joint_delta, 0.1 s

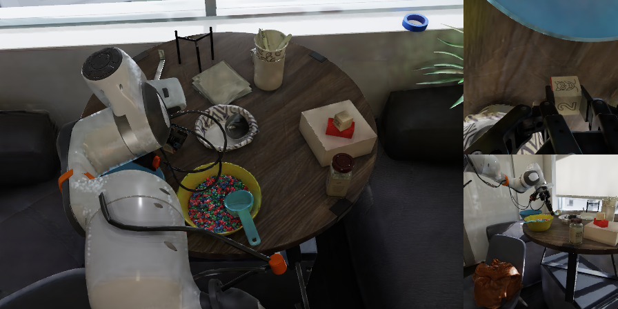R joints 10 36 -27 -75 0 124 49, 766 -185 49, 19 -30 -93, 84 54 0, 30. Camera 144 -2 779, 55 -31 -78, -50 -87 -1

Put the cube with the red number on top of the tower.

R490426484511494429442470
